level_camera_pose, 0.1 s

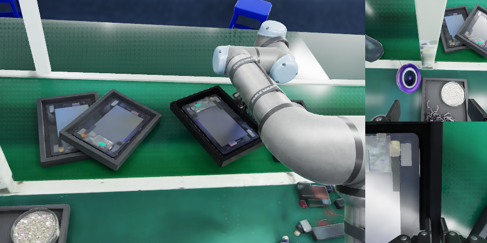R 306 752 826, -3 100 -2, 83 4 56, 15. L -385 433 322, -7 89 46, 99 0 15, 88. Camera 864, 9 71 70, 99 -12 0
R576688456497600498583504556015 L404608330493589546599500515088

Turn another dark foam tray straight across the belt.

R569682455497600499551503586000
